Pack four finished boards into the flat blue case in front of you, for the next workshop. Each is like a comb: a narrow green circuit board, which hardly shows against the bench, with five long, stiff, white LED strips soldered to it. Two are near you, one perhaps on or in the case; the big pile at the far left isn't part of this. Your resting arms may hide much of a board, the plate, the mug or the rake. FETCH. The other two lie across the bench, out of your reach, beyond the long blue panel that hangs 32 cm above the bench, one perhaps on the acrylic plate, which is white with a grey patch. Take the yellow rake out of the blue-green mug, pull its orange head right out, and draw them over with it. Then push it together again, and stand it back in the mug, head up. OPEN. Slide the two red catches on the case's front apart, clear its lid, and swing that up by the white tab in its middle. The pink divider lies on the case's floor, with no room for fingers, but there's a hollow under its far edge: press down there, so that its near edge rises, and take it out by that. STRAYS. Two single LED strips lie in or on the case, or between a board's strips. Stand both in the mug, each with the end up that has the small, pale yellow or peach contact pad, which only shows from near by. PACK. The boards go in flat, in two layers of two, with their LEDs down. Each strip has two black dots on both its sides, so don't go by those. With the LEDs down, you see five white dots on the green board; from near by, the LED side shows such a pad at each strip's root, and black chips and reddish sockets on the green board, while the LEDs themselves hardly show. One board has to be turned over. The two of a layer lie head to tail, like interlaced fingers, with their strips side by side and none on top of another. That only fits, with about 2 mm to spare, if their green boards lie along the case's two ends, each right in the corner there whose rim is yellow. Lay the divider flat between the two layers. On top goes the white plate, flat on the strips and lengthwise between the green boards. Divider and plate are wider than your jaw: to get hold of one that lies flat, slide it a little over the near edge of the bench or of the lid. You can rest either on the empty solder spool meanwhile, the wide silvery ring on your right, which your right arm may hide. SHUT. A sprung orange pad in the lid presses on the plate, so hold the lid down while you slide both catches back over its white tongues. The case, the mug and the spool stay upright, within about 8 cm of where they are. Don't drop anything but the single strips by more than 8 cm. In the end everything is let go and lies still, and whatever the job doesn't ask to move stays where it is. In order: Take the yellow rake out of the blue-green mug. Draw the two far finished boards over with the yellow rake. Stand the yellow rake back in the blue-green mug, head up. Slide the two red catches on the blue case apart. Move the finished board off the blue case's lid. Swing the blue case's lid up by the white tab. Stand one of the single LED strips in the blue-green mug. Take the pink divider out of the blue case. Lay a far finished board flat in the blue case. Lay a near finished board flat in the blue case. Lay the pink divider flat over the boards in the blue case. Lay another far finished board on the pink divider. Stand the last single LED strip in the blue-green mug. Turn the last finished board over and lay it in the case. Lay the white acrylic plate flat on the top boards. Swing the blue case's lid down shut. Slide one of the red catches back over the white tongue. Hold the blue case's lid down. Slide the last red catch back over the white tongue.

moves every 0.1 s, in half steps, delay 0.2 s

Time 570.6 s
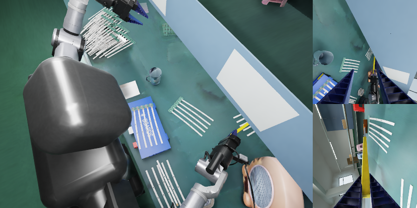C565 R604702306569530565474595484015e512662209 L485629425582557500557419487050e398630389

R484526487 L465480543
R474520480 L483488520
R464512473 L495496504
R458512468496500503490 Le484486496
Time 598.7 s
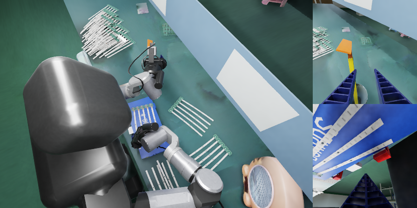C565 R463725302457588520462503408000e534636239 L502673410516530594598488487039e433677344

L530518502480528495500
L511516492480526495500e460494536
L498514481479526494500e451494535
L490514475478526495500
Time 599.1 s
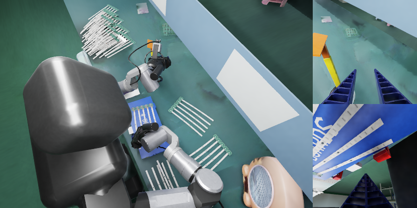C565 R463725302457588520462503408000e534636239 L511678411535542584594482470039e430676348

L486514470477524497500
L480514469476524499500
L479516467474522503500
L476518468475520505500
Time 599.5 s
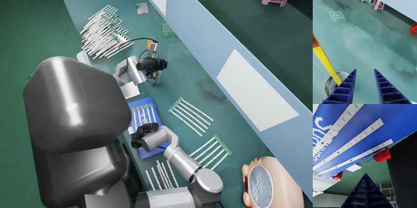C565 R463725302457588520462503408000e534636239 L510683405551555566585473456039e420676353

L478518464475522505500
L473518464474520507500
L474520462474518511500
L475522460475516514500
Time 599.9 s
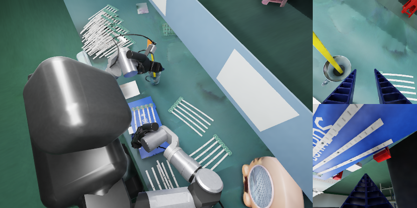C565 R463725302457588520462503408000e534636239 L506688396558569543578467447039e414674356

L477524457476516517500
L477526457475514519500e493474544
L477526457476512521500e494468551
L472530454478512525500
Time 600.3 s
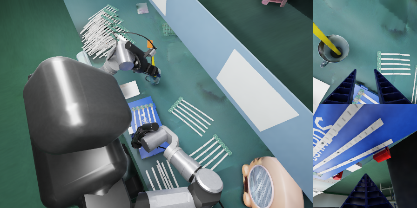C565 R463725302457588520462503408000e534636239 L501693386554582521575464444039e414672360

L474530449477508527500
L475530447478506529500e521476533
L475532447482504531500e515464546
L472534450485502533500
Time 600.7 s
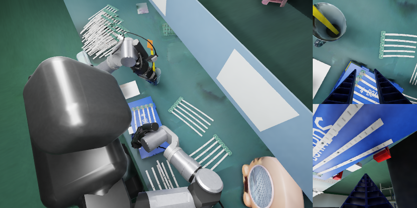C565 R463725302457588520462503408000e534636239 L495699375538592502577469445039e416667367

L469534446485498533500
L469534446487496534500e527464536
L466534447492492534500e529466531
L466534451494490533500
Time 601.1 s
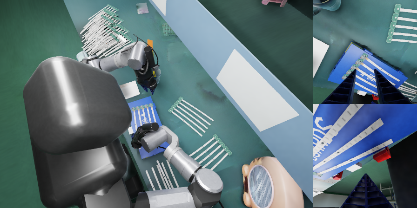C565 R463725302457588520462503408000e534636239 L488706363516598490583481448039e420661375

L480522469497496519500
L476520468500492518500e513488509
L464524457502486523500e516488508
L468522466502490519500
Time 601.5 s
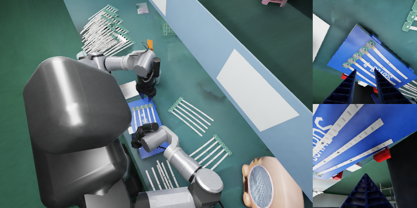C565 R463725302457588520462503408000e534636239 L482712354497599486589496454039e425657378

L466520465501488516500
L456522458504484518500e502500501
L455522457504486518500e503496504
L453520460504488513500
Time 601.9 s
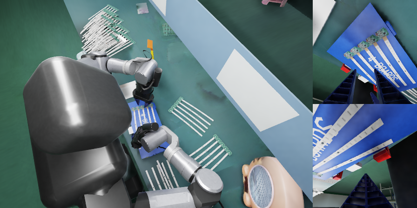C565 R463725302457588520462503408000e534636239 L475717346484598486593510464039e427657378

L449520459504484513500
L447520458504484513500
L468512475503490508500e501486512
L472508479504494506500e505476521
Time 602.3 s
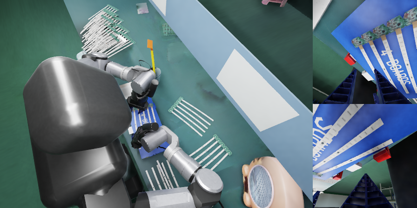C565 R463725302457588520462503408000e534636239 L464721338475596487595522476039e426658377

L474508485506492505500
L475510478503494504500
L480508481503494504500
L483506485503494504500e510478516
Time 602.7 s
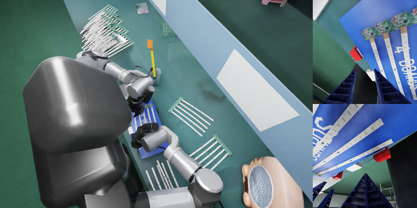C565 R463725302457588520462503408000e534636239 L458723333471595488595527483039e425656379

L486504488e515468523
L491502495502498501500
L491502491
L490504493502498501500
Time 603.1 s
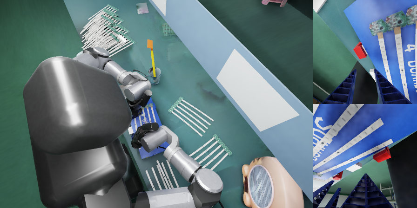C565 R463725302457588520462503408000e534636239 L455724331469594489595529487039e426654381

L490504493501496503500e517476515
L491502491e521470520
hold
hold
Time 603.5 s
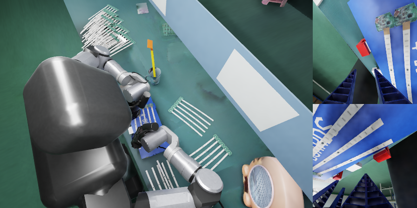C565 R463725302457588520462503408000e534636239 L453725329468594488595531490039e427652382

hold
hold
hold
R498506499 L500506500502500501461
R499510497 L500510500502500501461
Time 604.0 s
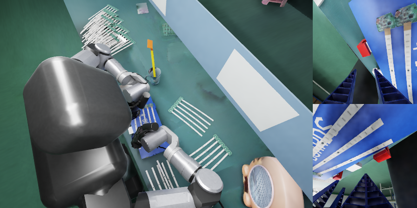C565 R463725302457588520462503408000e533636239 L452725329468594488595531490039e428650383

R499524497 L499524502502500501475
R498534499 L501536503500500500495e507498499
R498542499 L497542501e507500499
R498544499 L500542504
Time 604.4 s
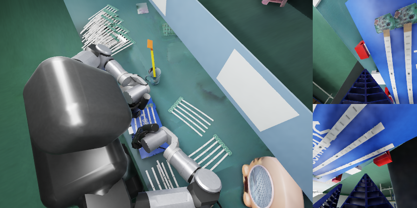C565 R463728302458588520462503408000e533638239 L453728328468594489595531490000e429651382

R505526487e490524479 L495526513
R508508475e498514465 L489508526
R510500471 L487502534
R510500467 L490502533
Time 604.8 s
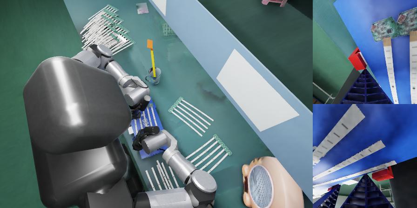C565 R463735301458588520462503408000e531642237 L452734330468594489594531489000e428651382

R509500469 L490500529
R507502472 L489502535
R509506473 L489504539506500501500
R510510476e497506480 L490504538508498502500
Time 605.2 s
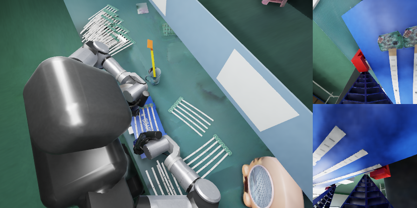C565 R465734296457588522462504408000e532642231 L450734333469594486595530488000e425648384

R512510477e497508480 L491506540510498503500
R514512476496500495500 L502504519
R516508481 L501504521
R516508481 L501502521
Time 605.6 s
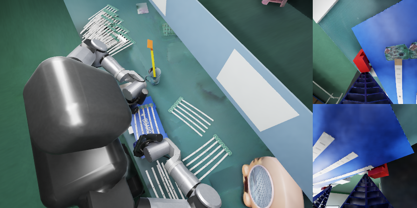C565 R465734293456587521462504408000e532642228 L448734338467594488594532489000e423646386

R514508485 L503502517
R514508487 L503502515
R514508487 L504502511
R512508490 L503502508
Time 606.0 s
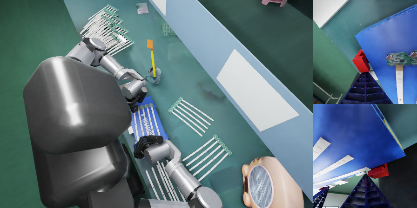C565 R465734291457588521462504408000e532642226 L448734340467594488594531490000e422645386

R513508493 L503502508
R511508492 L503502508
R511508492 L503502508
R511508492 L503502508
R511508492 L503502508
R511508492 L503502508
R511508492 L503502508
R511508492 L503502508
R511508492 L503502508
R511508492 L503502508
R511508492 L503502508
R511508492 L503502508
R517470497498502495500 L517466493505496496523
R523430503498502490500 L533430479505494494523
R538440495505500485500 L553446466505492487516
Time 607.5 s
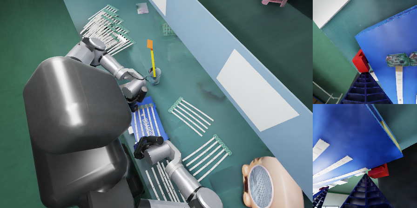C565 R466733290458588521462503408000e532641225 L448733341468594489595531491003e422645387

R553472480509500482500 L561482468506488483500
R561490464505502480500 L560494470506486483500
R532494481504500488500e497492462 L536496482503492490500
R531496480503502490500e493494461 L534494481505492491500
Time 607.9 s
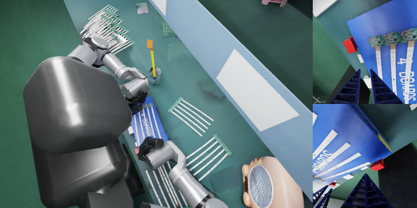C565 R476724287469592524461511409000e535633219 L459726336478597492597523502022e427645386

R549496473505504485500 L551494474507486486500
R561498464505504480500 L561494468506486483500
R531498478503500490500 L532496481505494491500
R529498479503500490500 L532496481505492491500
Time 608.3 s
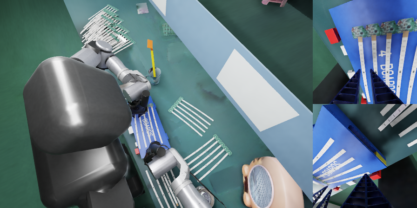C565 R487724282480594528461519410000e534629209 L469725332488599495598513512022e431648384

R552496473506502483500 L550498476507486486500e539506484
R559498463507504481500 L558496469508486484500e546506481
R531498480505502491500 L531498482505494491500
R529498479503502490500 L506498492
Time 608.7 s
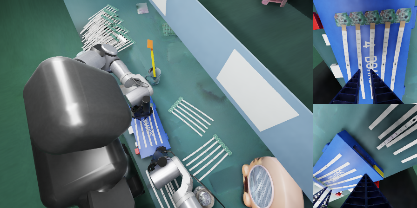C565 R497723277491594532463526411000e532625201 L479724328498600500598502522022e437650381

R550496472506502483500e476486454
R555498467506502483500e473484451 L497500496
R532500481503502490500 L497500496e511486505
R525498486502502492500 L497500496e512484508
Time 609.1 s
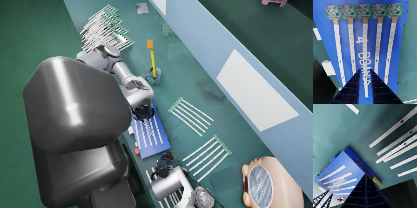C565 R507723271502594535465534413000e528621192 L482724327500600501597500523022e440650379

R530498486505502491500
R528498485504502493500
R522500487501502494500
R520498492503500495500
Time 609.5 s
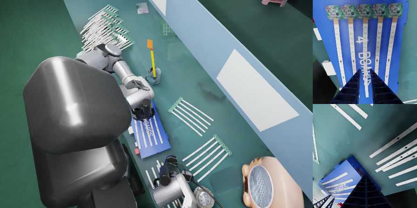C565 R513722268508592538466538414000e526619187 L481724327500600501597500523022e441649380

R514500494503500495500
R513500493
R510500494501502498500 Le509486505
R512500495 Le509486505
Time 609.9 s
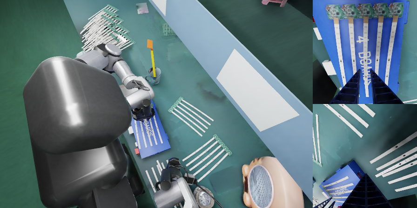C565 R517722266512591539468541414000e524617185 L481724327500600501597500523022e442648380

R510500494502500496500
R510500494
R504500497
hold
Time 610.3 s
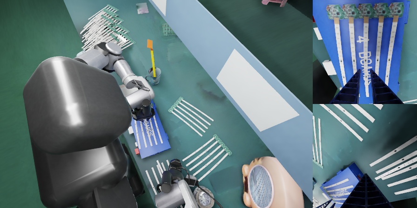C565 R519722265514591540469542415000e523616184 L481724327500600501597500523022e442647381

hold
hold
hold
hold
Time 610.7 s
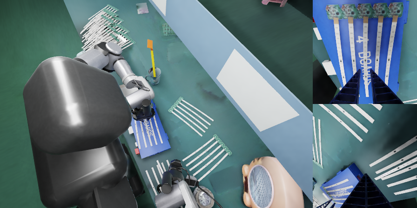C565 R519722264514591540469542415000e523616184 L481724327500600501597500523022e442647381

hold
L500514500
L500526500
L499528502
L500522500
L500518500
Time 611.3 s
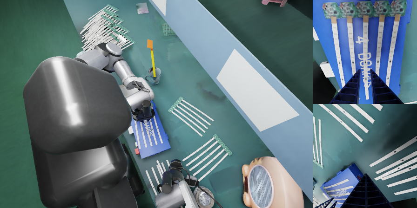C565 R519722264515591540469542415000e523616184 L482727326500600500597500523022e442648380

L499516502
L501514503
L499510502
L500510500
